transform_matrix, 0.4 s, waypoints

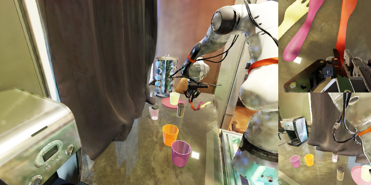R 289 -526 13, -1 2 -100, 93 36 0, 16. Camera 235 544 502, 40 -83 -38, -90 -43 -1
matrix: -0.359 0.933 -0.009 0.289 0.933 0.359 0.016 -0.526 0.018 -0.003 -1.000 0.013; gripper: 0.016

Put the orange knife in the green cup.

matrix: -0.098 0.995 0.023 0.327 0.958 0.101 -0.269 -0.526 -0.270 -0.005 -0.963 0.180; gripper: 0.000
